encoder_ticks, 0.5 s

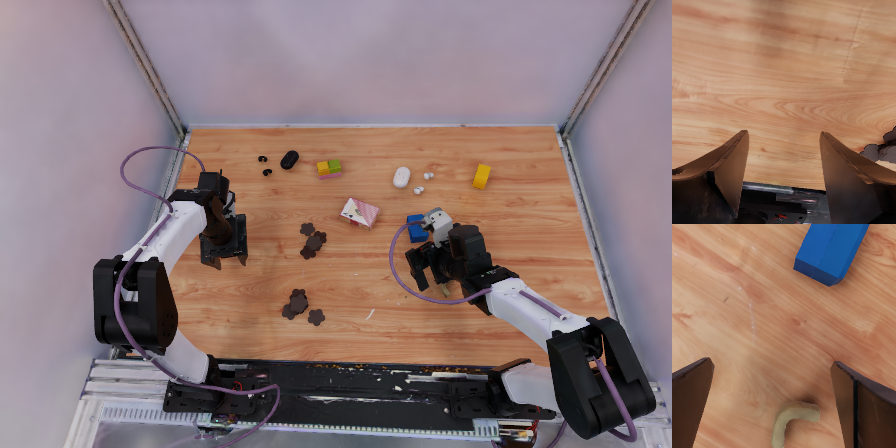R joints 20 73 29 2 -9 -8, 293 -177 62, 64 40 -66, 53 -85 1, 90. L joints -3 94 67 -53 -3 -13, 287 288 83, 16 3 -99, 17 -99 -1, 52. Camera -144 -19 973, 51 6 -86, 2 -100 -5
2280,2882,2381,2076,1946,1958,90,2011,3118,2807,1442,2017,1906,52

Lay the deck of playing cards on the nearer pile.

2322,3133,2637,2061,1866,1879,91,2011,3118,2807,1442,2017,1906,52
